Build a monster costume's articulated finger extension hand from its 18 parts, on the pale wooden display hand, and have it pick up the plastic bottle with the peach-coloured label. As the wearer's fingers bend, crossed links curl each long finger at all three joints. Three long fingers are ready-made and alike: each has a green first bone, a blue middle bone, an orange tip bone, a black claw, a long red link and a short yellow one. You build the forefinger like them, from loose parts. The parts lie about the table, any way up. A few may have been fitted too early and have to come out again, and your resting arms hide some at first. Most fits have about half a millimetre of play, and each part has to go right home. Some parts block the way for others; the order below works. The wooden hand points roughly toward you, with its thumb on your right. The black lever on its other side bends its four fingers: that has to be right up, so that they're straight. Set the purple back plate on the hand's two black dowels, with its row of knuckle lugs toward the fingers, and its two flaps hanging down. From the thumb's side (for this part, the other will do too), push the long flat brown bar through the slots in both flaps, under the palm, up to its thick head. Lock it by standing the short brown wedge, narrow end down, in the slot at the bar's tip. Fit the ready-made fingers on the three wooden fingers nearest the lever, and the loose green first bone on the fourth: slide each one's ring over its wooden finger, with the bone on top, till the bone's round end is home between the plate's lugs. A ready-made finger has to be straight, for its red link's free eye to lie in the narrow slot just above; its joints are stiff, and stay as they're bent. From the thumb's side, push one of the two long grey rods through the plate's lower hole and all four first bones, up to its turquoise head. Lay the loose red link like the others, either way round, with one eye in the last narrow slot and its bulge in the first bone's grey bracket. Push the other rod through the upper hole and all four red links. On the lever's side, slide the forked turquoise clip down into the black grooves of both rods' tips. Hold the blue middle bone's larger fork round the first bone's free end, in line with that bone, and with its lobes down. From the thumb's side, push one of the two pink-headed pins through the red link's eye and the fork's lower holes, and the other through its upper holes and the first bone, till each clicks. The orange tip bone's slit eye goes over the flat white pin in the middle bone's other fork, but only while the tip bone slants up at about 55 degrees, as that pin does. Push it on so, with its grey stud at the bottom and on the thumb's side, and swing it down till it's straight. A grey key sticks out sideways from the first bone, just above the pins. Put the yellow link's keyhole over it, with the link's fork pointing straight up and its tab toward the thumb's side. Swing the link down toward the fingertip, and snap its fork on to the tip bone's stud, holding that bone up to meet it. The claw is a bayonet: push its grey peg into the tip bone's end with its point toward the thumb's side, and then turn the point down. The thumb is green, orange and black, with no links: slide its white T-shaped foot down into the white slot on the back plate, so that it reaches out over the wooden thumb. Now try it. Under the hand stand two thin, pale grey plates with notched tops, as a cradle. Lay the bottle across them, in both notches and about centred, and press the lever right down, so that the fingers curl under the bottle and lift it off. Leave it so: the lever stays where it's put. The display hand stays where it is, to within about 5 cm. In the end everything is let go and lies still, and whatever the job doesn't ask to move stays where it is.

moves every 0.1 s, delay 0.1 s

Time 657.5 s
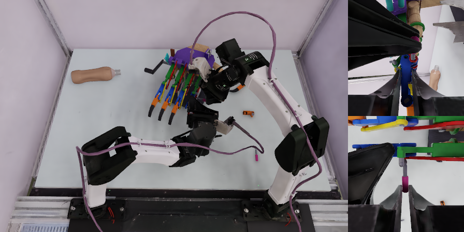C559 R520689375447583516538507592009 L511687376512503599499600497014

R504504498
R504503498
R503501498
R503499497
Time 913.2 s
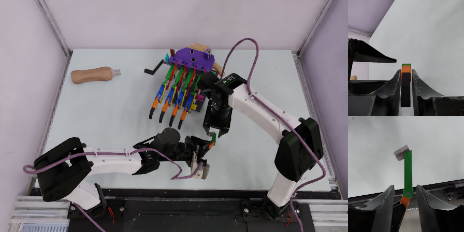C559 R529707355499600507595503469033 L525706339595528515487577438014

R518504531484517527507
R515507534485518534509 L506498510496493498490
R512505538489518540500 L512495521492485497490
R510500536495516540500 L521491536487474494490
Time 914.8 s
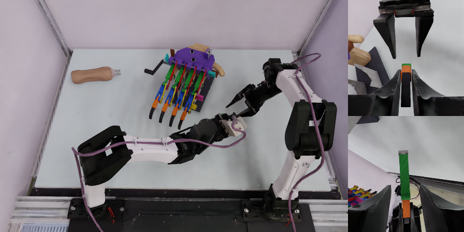C559 R547710377438578502553544428043 L541700364570519569555548432014

L501497501499497497490
L501498501499498497490
L501498501
hold
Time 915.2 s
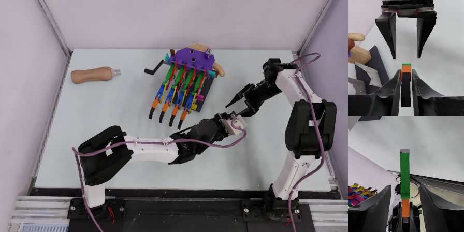C559 R547709377437577502553546429043 L541699364568518571558546432014

hold
hold
hold
hold
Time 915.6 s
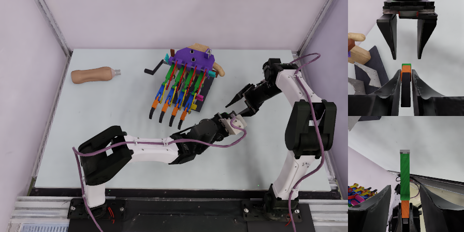C559 R547709377437577502553546429043 L541699364568518571559545433014

R495507501
R490513501
R490513501
R488517498
R489516499
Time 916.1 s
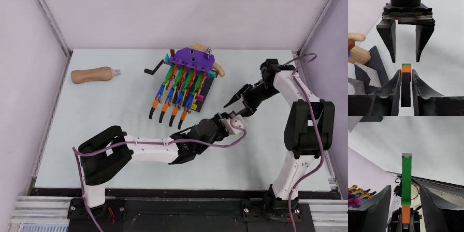C559 R545711378437577503554547430043 L541699364568518571559545433014

R490516499
R492513499
R493512498
R494511498
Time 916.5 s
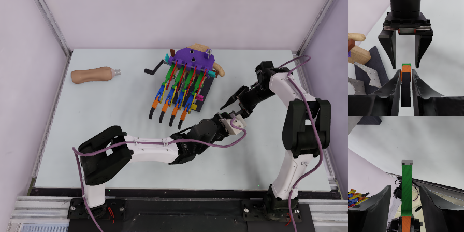C559 R542714378437577503554547431043 L541699364568518571559545433014

R493512498
R492512498
R492512497
R494510497
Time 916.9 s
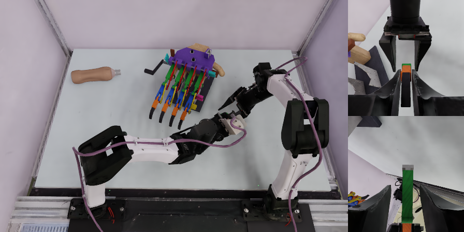C559 R541717379437577503554547431043 L541699364568518571559545433014

R497507497
R498506497
R499505497
R499505496
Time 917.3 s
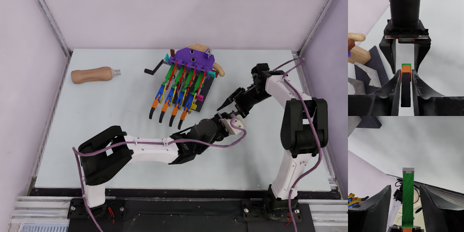C559 R540717379436577503554548431043 L541699364568518571559545433014

R499505496
R499504496
R499503498
hold
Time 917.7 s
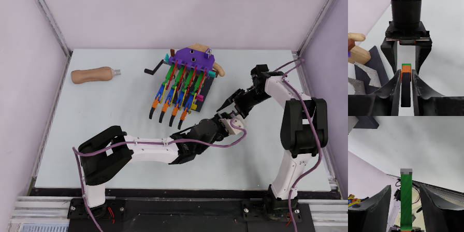C559 R540718378436577502553546429043 L541699364568518571559545433014

hold
hold
hold
hold
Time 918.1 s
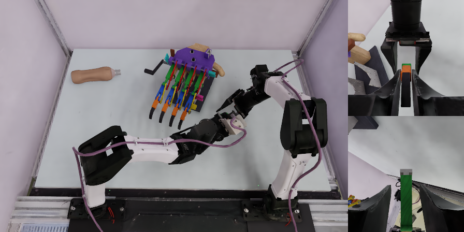C559 R539719378437577502553546429043 L541699364568518571559545433014

hold
hold
R500500499500500500460
R500500499500500500460
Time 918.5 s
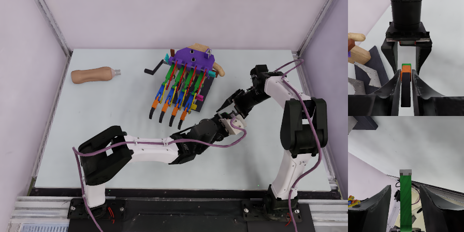C559 R540719378437578502553545429037 L541699364568518571559545433014

R500500500500500500470
R500499500501500500485
R500499500501500500485
R500499500501500500485
hold
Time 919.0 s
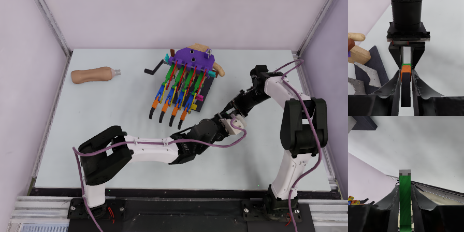C559 R540719378437578502553545429016 L541699364568518571559545433014

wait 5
R500498500
R500498500
hold
R500498500
R500498500
R501498500
R500498500
R500498500
R501498500
hold
hold
L500499500500500500521
L500500500500500500521
L500500499500500500519
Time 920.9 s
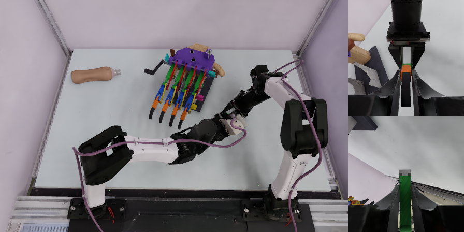C559 R540719378438578503553546429016 L541699364568518571558545432023

hold
hold
hold
R510496506
R521492513
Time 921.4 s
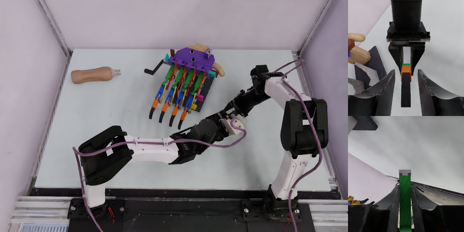C559 R540719378438578503554546429016 L541699364568518571559545433033

R531483518
R538479523501499501490
R526477525508493501490
R512476525514487501490
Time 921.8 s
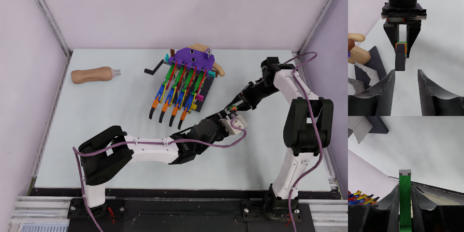C559 R548712384438578508553549431016 L541699364568518571559545433033

R498468530524481501490
R490461536532477502490
R485457538536475502490 L491498491
R483456537538474502490 L482496482
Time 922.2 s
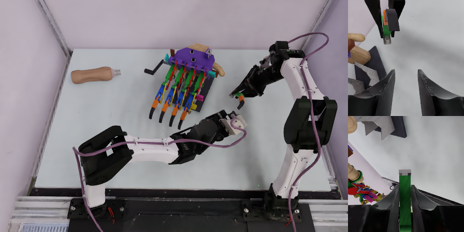C559 R551699393438576519563563454016 L541699364568518571559545432033

R482460536539474500490 L476490480499499498500
R482463536540474499490 L475480483500498495500
R482468538542474498490 L485463506499495489510
R481471540544474498490 L493458523498492485510
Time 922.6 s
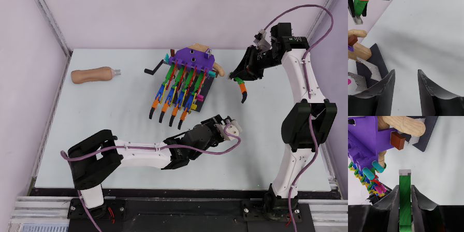C559 R546684402434568532571571495016 L536696359569516570559545432035

R480475541546475497490 L498450539496491481517
R480476542548475497490 L498440550496489478510
R478477543550476496490 L495438554496489477516
R478477542551476495490 L493444551495491478510
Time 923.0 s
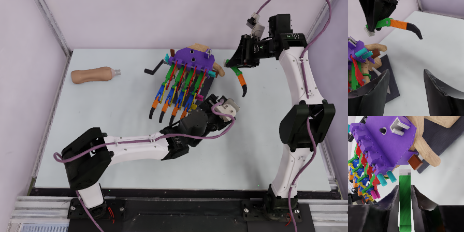C559 R542676410429557541570561537016 L536677369565502576572531438054

R477478539552478494490 L491452548495493480516
R477474535553478494490 L490457548495494481510
R475476531551480495490 L487456546496495482516
R474475528549482495490 L485454544496496482510
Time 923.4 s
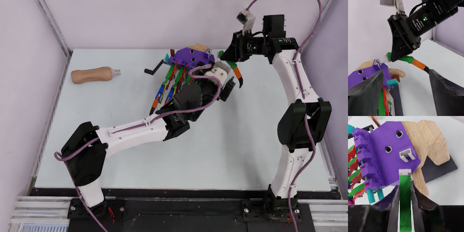C559 R537676419424545547563535569016 L532655384555486582584512446072

R476482522539487498490 L479456544496496482508
R478490518528491499490 L475458546495496481500
R485489513520495501490 L469473553491496482500
R491486510515497501490 L465487559487496483500
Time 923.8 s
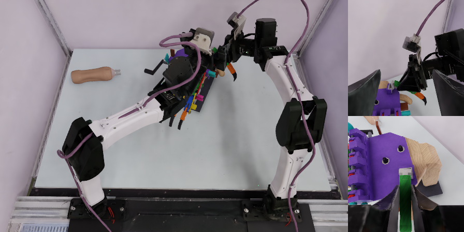C559 R531677423420535549556513582016 L524634397544473586588493453081

R493485509512497501490 L462513563481496486500
R493485509511497501490 L461533564477496487500
R493485509511497501490 L463554560472496489500
R493485509511498501490 L465567556470496490500
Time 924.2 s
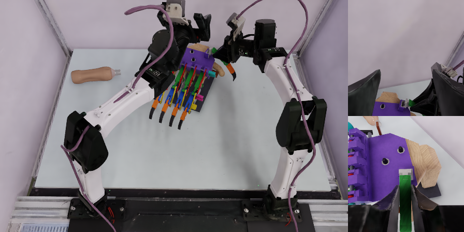C559 R531677423420534549555511583016 L509629416531475592588472463081

R494485509511498501490 L465573550468495490500
R494485509510498502490 L462575546468494489500
R494485509510498502490 L457573541469492488500
R494485509510498502490 L452572537469491487500
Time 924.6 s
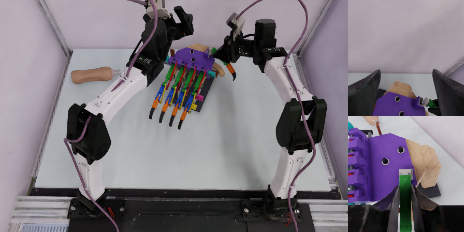C559 R531677423420534549555510583016 L497645431521496598587455479081

R494485509510498502490 L448571532470489486500
R494485509510498502490 L446570529470488485500
R494486509510498502490 L443570523471486483500
R494485509510498502490 L442570520471484482500
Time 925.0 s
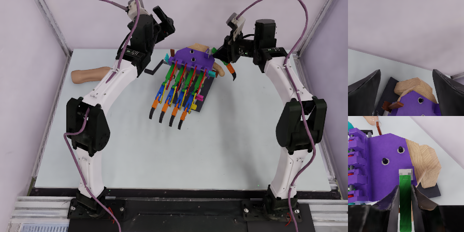C559 R531677423420534549555510583016 L480661442509519598582442503081

R494485509510498502490 L439570514471482482500
R494485509510498502490 L437568511472481481500
R494485509510498502490 L435567505473479481500
R494485509510498502490 L434567501473478480500
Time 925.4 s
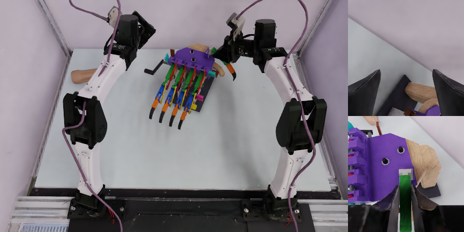C559 R531677423420534549555510583016 L461677447497540592568434531081

R494485509510498502490 L433566496474476480500
R494485509510498502490 L433565492474474479500
R494485509510498502490 L432564486475473479500
R494485509510498502490 L432562482475471479500
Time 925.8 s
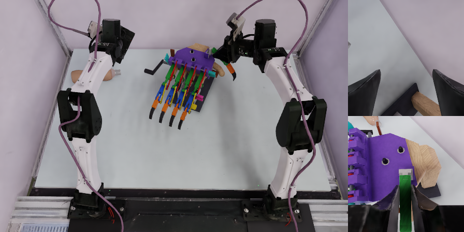C559 R531677423420534549555510583016 L441692448485559579545433559081

R494485509510498502490 L433560476476470479500
R493485509510498502490 L436557473477470480500
R494485509510498502490 L445552470479472482500
R494485509510498502490 L453546471481475484500
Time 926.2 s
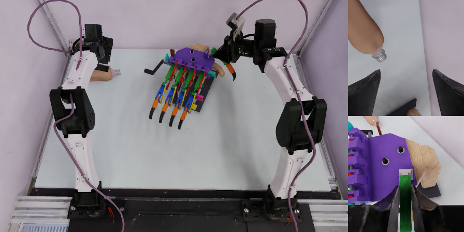C559 R531677423420534549555510583016 L420705445477575562514440579081

R494485509510498502490 L464539473483479486500
R494485509510498502490 L471533475485482488500
R494485509510498502490 L482526480488488491500
R494485509510498502490 L490521483490492494500
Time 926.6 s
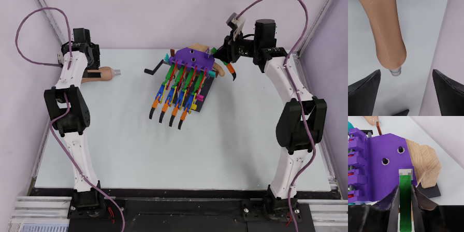C559 R531677423420534549555510583016 L408712440475584549492448585081

R494485509510498502490 L495518487492495496500
R494485509510498502490 L497516489493497497500
R494485509510498502490 L497515490493497497500
R494485509510498502490 L497515490493498497500
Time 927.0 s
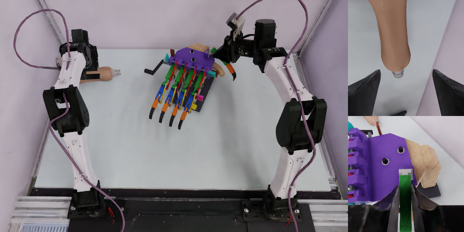C559 R531677423420534549555510583016 L407713439476586546487450586081

R494485509510498502490 L497514491494498498500
R494485509510498502490 L497511492495499499500
R494485509510498502490 L497506495
R493485509510498502490 L498502497
